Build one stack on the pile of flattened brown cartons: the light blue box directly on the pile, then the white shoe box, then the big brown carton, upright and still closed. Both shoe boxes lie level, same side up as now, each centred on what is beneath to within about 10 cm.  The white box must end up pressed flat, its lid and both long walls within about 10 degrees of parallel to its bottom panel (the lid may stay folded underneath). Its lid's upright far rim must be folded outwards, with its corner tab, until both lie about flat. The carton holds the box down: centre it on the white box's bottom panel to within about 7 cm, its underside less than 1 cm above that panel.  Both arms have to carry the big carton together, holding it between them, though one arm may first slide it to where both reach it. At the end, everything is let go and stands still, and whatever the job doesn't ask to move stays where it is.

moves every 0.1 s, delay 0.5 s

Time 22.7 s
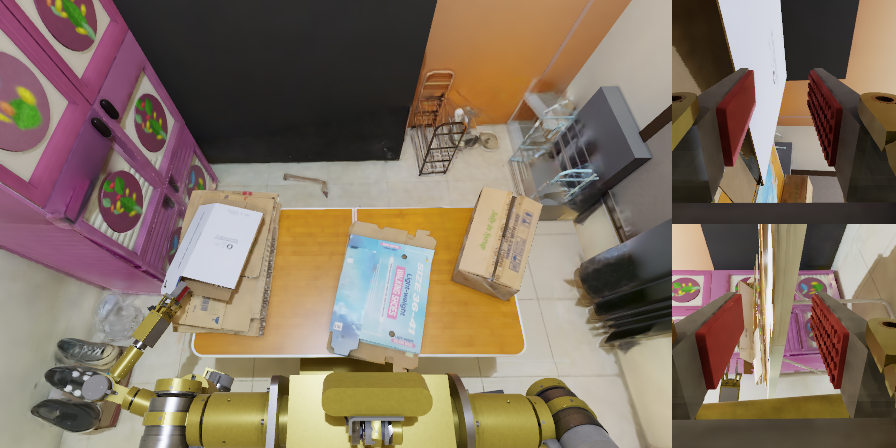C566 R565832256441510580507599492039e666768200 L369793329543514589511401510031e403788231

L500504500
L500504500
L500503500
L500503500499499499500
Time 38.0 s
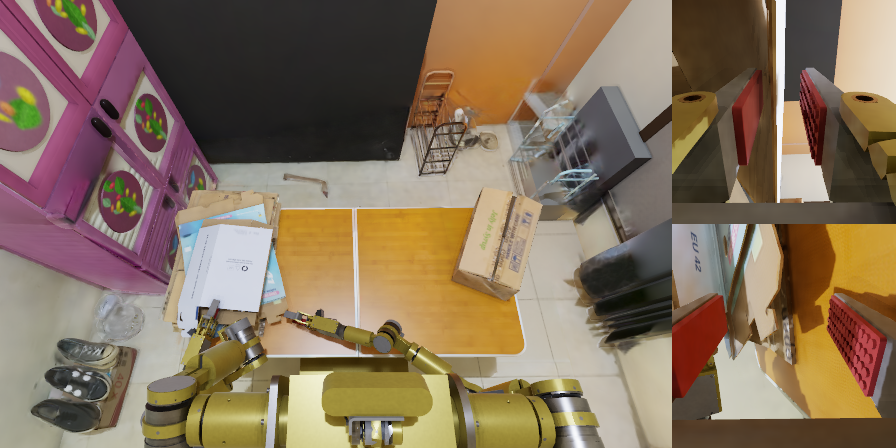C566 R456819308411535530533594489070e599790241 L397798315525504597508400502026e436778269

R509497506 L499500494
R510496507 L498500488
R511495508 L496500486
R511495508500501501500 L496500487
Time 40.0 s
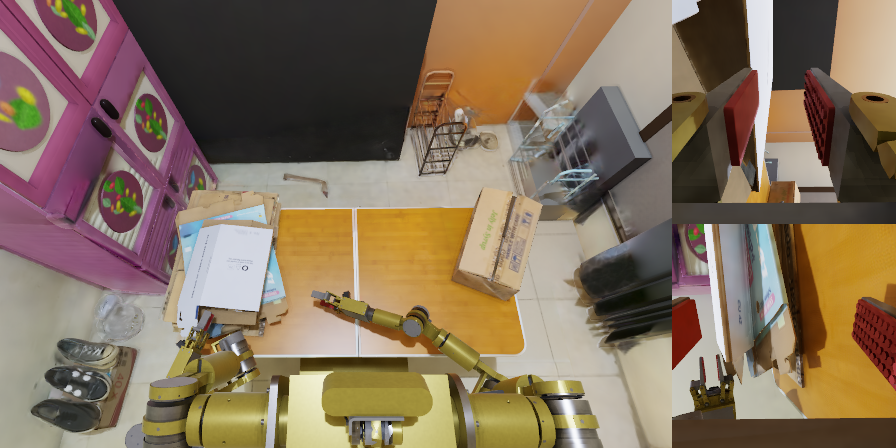C566 R479810323411530534528595489081e620790250 L394791305531505595506400503026e430784259

R511496508 L499491500500503500515
R511495508501501501500 L499491500500502500507e497503490
R511495508 L499491500499502500500e499503487
R511497507 L500493499499503500500
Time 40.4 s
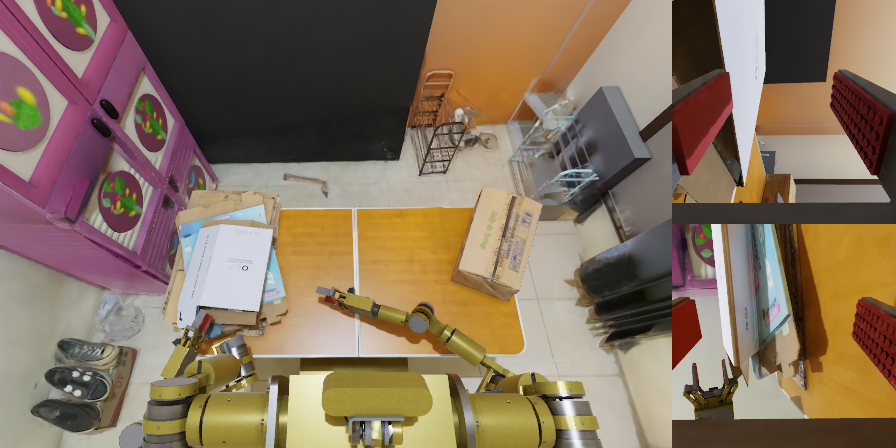C566 R483809326411529534527596489081e624789253 L394787305534505594505400503062e429785256

R510497507 L500493499
R509497506500500501500 L500494499499502500500
R508496505 L499495499e496502491
R507497505 L498495500500501500500e498503490
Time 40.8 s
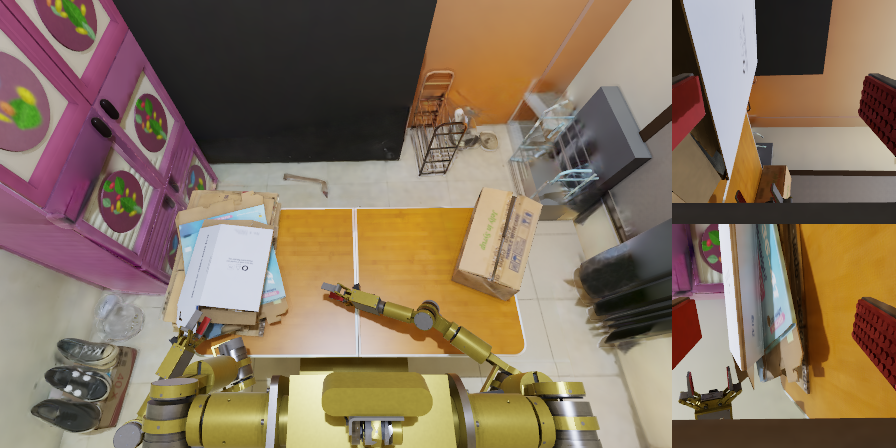C566 R487806328411527535525596490081e628788254 L394783305538505592505400504081e427785254

R506499504 L500496499499502500500
R505498504501501501500 L500496499
R505498504 L499497499500501500500
R505499503 L498498500
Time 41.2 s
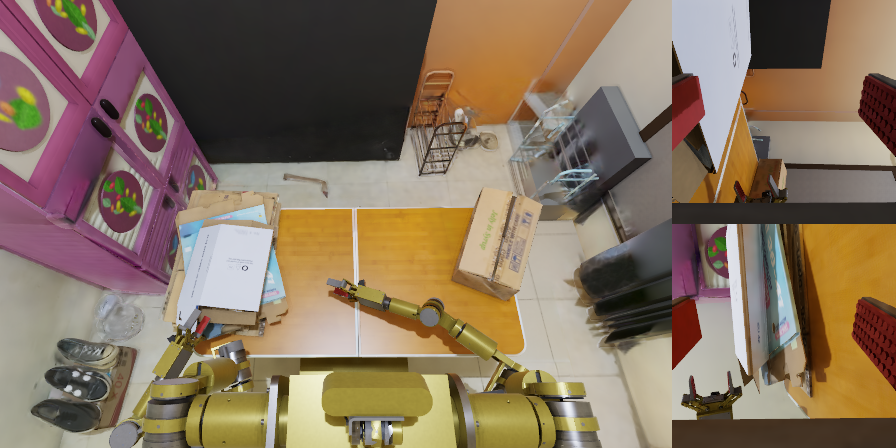C566 R492805332411526536524597490081e633787257 L394779304542505591504400504081e426786252

R504498502 L499498500
R504498502 L499498500499501500500e498502493
R503499503 L499498499e497502491
R503499503 L499499499
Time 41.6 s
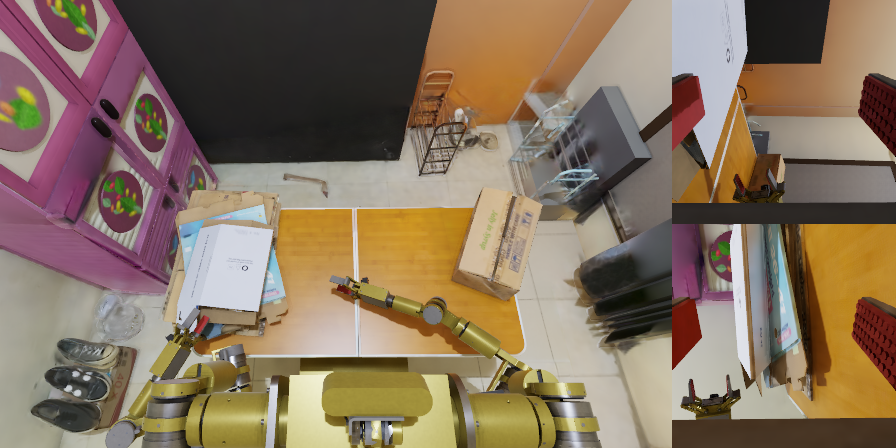C566 R494803334411525537523597491081e635786258 L395777304544505590503400504081e425787249

R503499502 L499499500
R503499501 L499499500500501501500
R502499501 L499499499
R502499502
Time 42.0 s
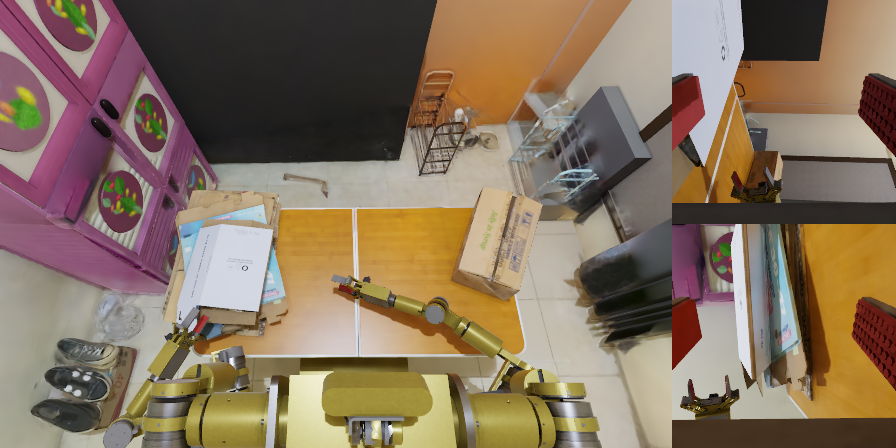C566 R495803334410525537523597491081e636786258 L395776304545505589502400505081e424787248

R502499502 L498500500
R502499501 L498499500
R502499501 L499499500499500500500
R502499502 L499500499
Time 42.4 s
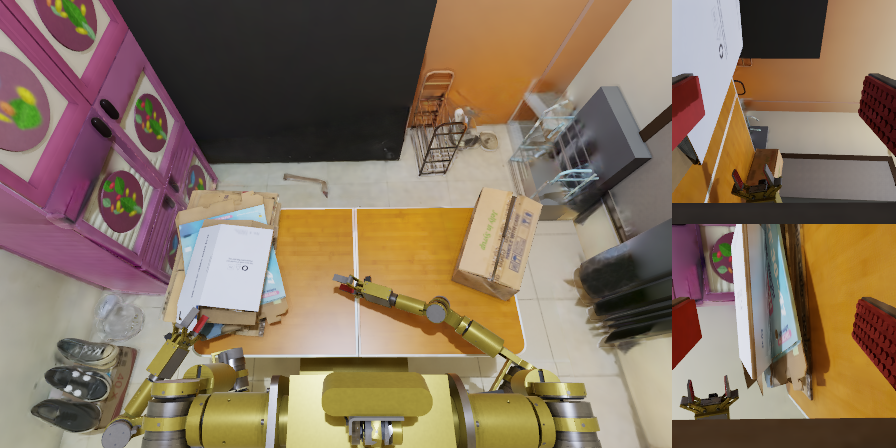C566 R496803335410525537523597491081e637785258 L395775304546505589503400504081e424787247

R502499501 L498500499e498501495
R502499501500501501500 L498500500500501500500e498501495
R502499502 L499500500
R502500501 L499500499
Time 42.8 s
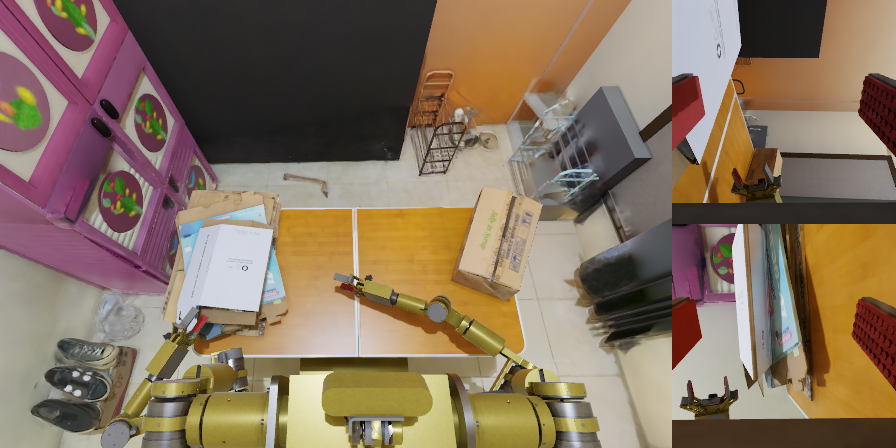C566 R497802335410525537523597490081e638785259 L395774304546505589503400505081e423787247

R501500501 L499500499
hold
hold
hold
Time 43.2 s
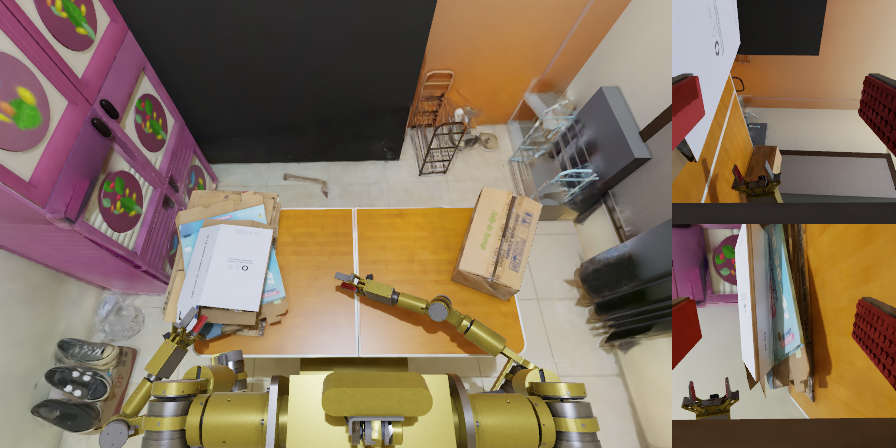C566 R498801336410524537522597491081e638785259 L395774304547505588502400505081e423788245

L498501500
hold
hold
hold
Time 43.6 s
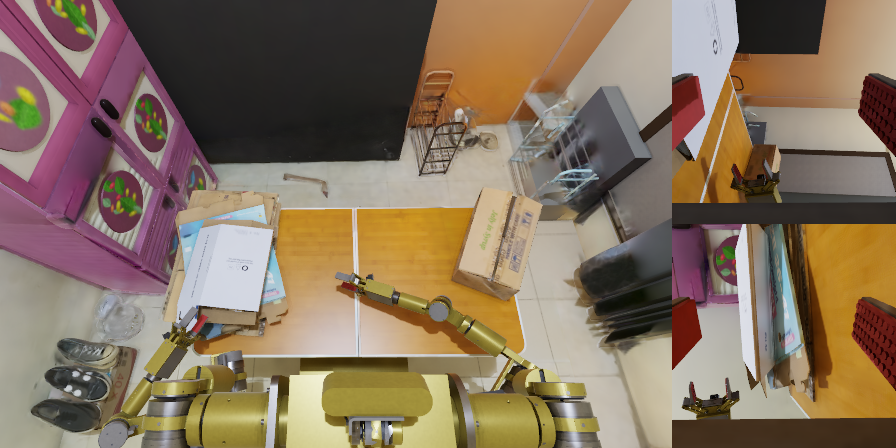C566 R498802336410524537522597491081e639785259 L395773304548505588502400505081e423788245

hold
R505496506e503498504
R517487521499500499500e509492513
R534474539498501497500e516485523
R548458552499502496500e521478530
R558444556499503495500e525472534
R563435553499504495500e526468534
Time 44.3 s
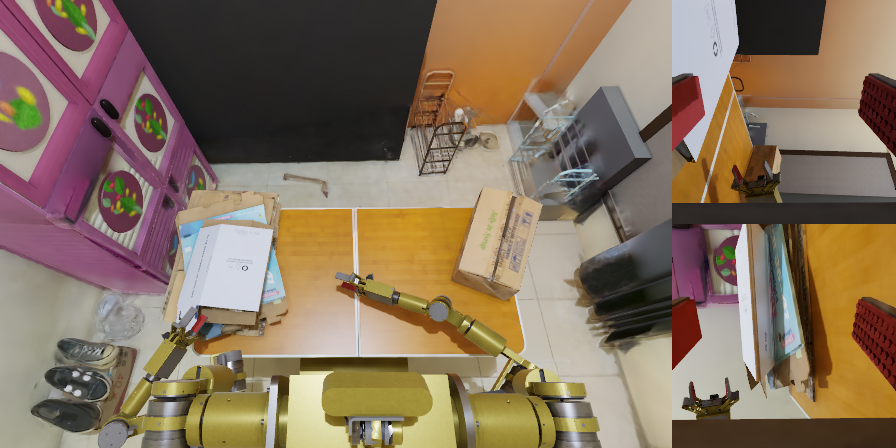C566 R499801336410524537522597490081e639784260 L395773304547505588503400504081e422788245

R563432546500505495500e524466530
R558436535500505495500e521469524
R546447524500505496500e516474518
R528466514500504498500e510484510
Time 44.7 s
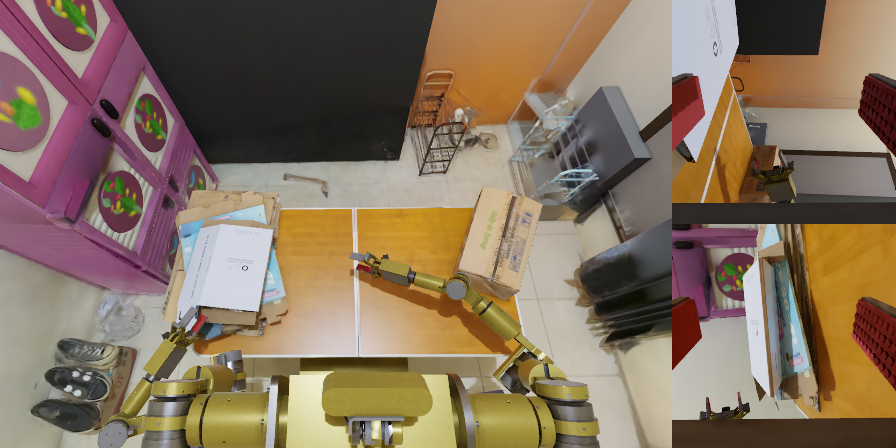C566 R514789353412530537526595486081e646778268 L395773304547505588503400504081e422788245

R511486505e504494504
R502497500
hold
hold
